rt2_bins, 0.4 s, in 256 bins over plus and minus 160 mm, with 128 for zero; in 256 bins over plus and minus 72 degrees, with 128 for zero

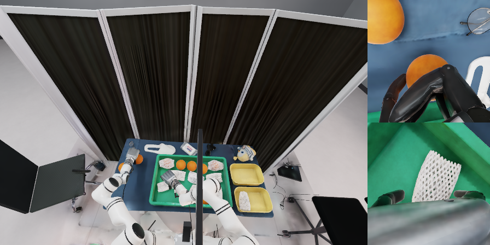R 368 157 67, -22 22 -95, 74 67 -1, 75, tips -15 81 134, -23 144 140, -26 81 85, -45 81 83, -54 83 61. L 546 420 78, 10 -18 -98, 99 -6 12, 73, tips 15 80 132, 28 142 140, 27 81 83, 47 80 82, 56 81 61. Camera -63 30 1229, 67 3 -75, 7 -100 2

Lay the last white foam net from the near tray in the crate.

0 149 50 152 129 128 106 3 127 122 131 129 134 127 128 128 128 128 128 128 128 128 128 118 110 177 128 128 134 122 128 128 128 128 128 128 128 128 128 128 128 128 128 128 128
